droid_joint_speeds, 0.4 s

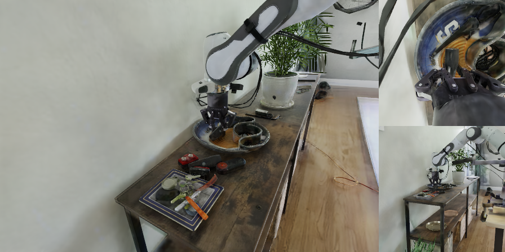R joints -22 50 9 -83 -10 132 -100, 695 -181 29, -1 -1 -100, -100 -1 1, 39. Camera 378 429 390, 54 -72 -43, -82 -57 -7

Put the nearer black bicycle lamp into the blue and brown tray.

[0.00, -0.01, 0.00, -0.01, 0.00, 0.00, 0.00, 1.00]
